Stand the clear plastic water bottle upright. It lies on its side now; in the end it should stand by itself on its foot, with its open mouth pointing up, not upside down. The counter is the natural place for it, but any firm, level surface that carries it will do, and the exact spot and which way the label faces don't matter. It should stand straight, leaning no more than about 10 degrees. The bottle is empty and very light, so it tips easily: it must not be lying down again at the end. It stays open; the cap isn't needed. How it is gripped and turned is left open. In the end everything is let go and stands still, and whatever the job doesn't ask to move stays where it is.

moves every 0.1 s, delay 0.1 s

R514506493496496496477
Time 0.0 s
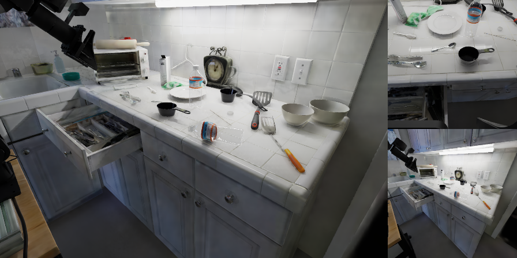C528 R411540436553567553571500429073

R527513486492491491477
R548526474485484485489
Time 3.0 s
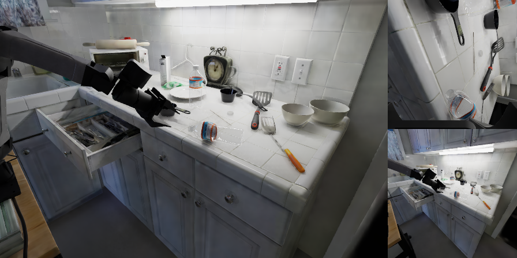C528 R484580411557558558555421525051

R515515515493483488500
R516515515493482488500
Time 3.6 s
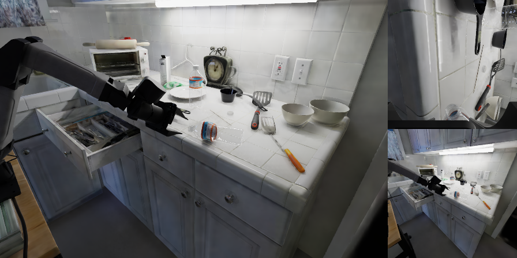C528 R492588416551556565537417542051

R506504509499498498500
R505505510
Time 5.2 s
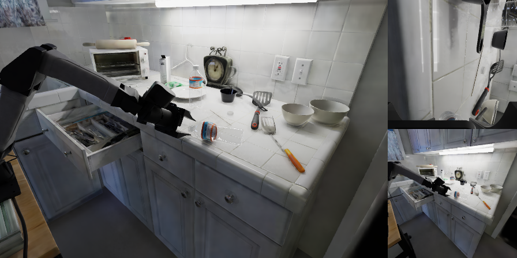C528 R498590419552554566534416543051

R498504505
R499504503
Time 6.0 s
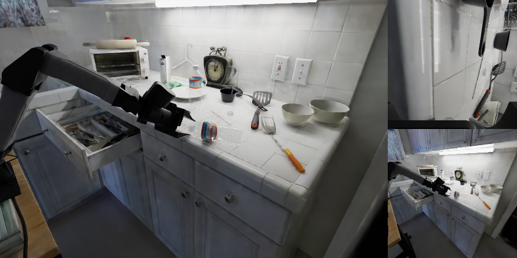C528 R498591421551555565534417544051

R500500499500500500495
R500500500500500500491
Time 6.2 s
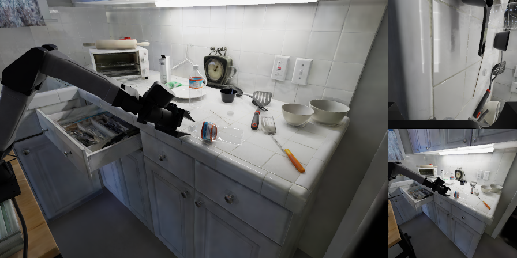C528 R498591421551555565534417544043

R500500500500500500491
R500500500500500500491
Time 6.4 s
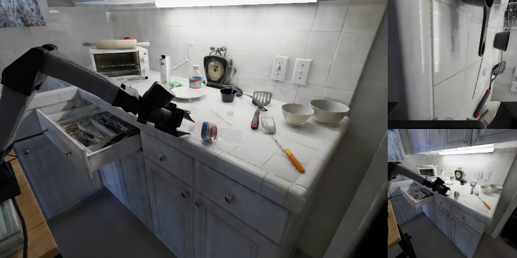C528 R498591421551555565534417544031

R500500500500500500491
R500500499500500500491
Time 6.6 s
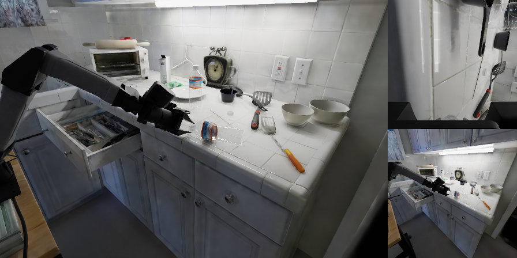C528 R498591421551555565534417544026

R500500499500500500491
R499500500500500500491
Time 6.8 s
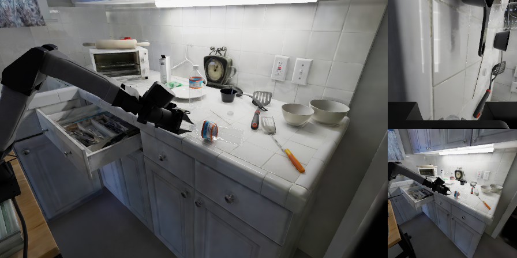C528 R498591421551555565534417544025

R499500500500500500495
R499500500500500500491
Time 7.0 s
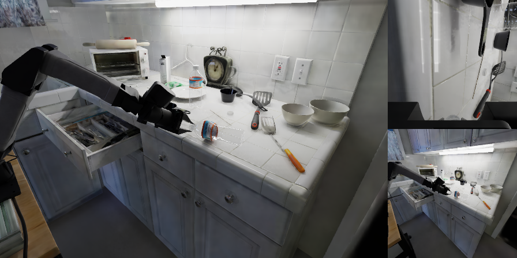C528 R498591421551555565534417544024

R499500500500500500495
R499500500500500500495
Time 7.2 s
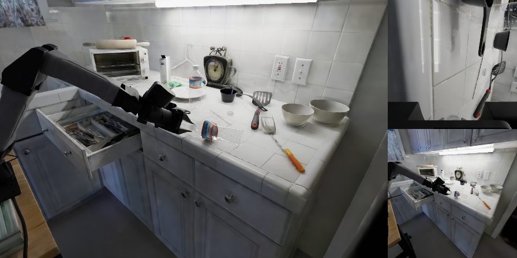C528 R498591421551555565534417544024

R500485500503502502495
R500470500506504504505
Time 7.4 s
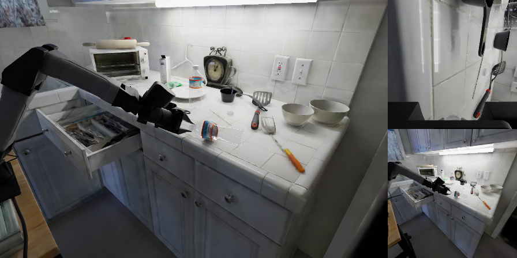C528 R498591421551555565535417543024

R503449501517511509500
R505431502528517513500
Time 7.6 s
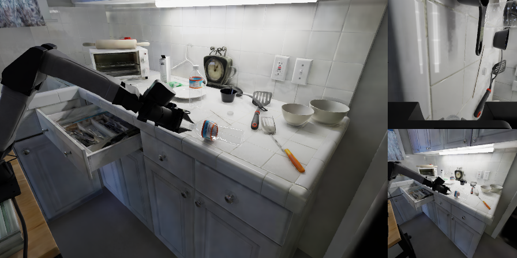C528 R498589421551555565540417539024

R506422504535522516500
R504417505539524517500
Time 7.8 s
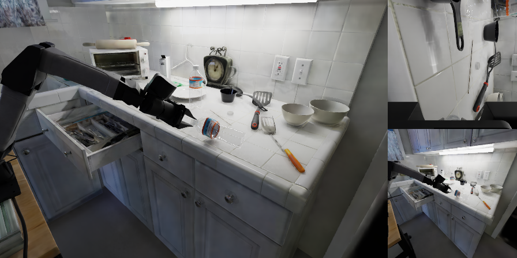C528 R500582421555550567550416521024

R503419504541524518500
R503423503542525519500
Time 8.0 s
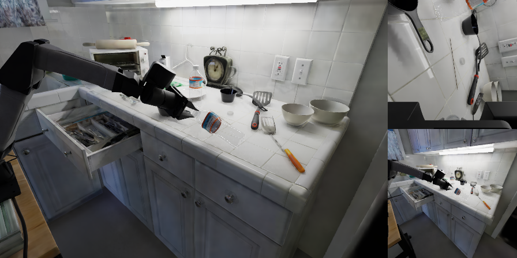C528 R502572422560542568559419498024

R503429503541525520500
R503432501541526520500
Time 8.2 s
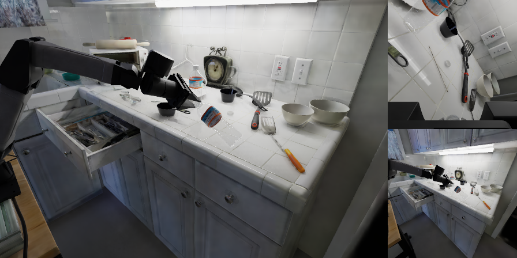C528 R504565422565535568565428475024

R503437502541527519500
R503444503541527519500
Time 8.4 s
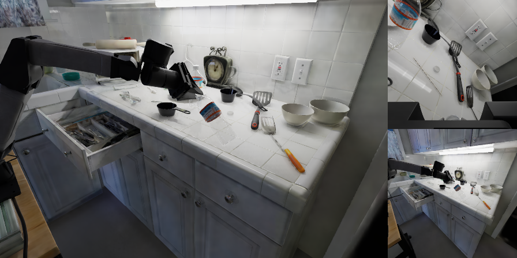C528 R505557421571529564566441453024

R503455504541526520500
R505463504541526520500
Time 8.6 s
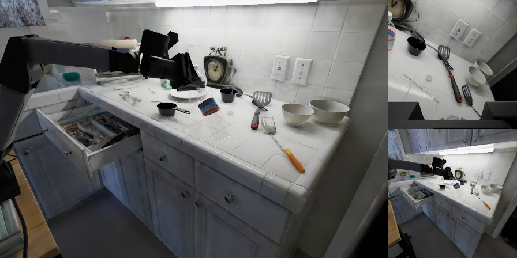C528 R506550422577524559563458435024

R506478504539525519500
R508493503536523519500
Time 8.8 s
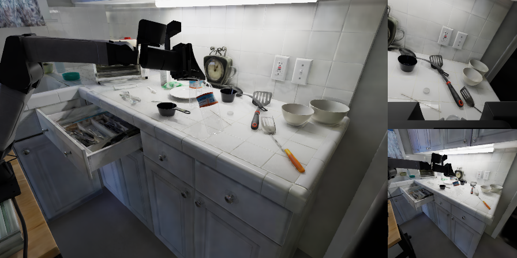C528 R507544422583518553556477421024

R508505504530519518500
R508507503526516515500
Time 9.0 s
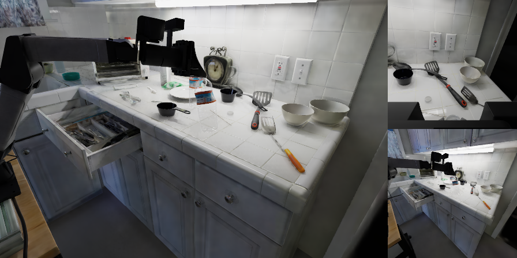C528 R508545423586519547549496413024

R505507503517511509500
R502506503510507505500
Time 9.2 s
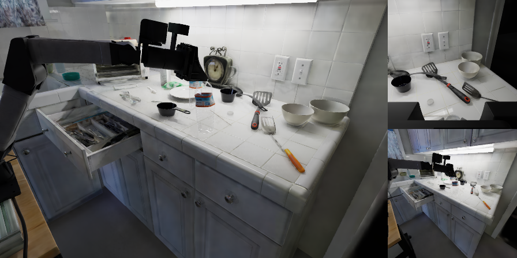C528 R509547422588520543542508410024

R500508504505503502500
R499514504502502502500
